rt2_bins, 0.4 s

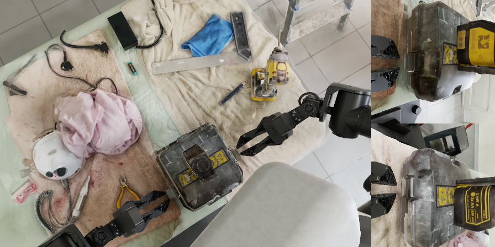R 210 -171 32, 2 79 -61, 100 -1 1, 12. L 206 101 29, 0 -79 -62, -100 1 -1, 13. Camera 196 35 1076, 16 -10 -98, -52 -86 0

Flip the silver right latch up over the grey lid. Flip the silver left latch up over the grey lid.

0 128 134 140 128 128 128 222 128 122 141 128 128 128 221
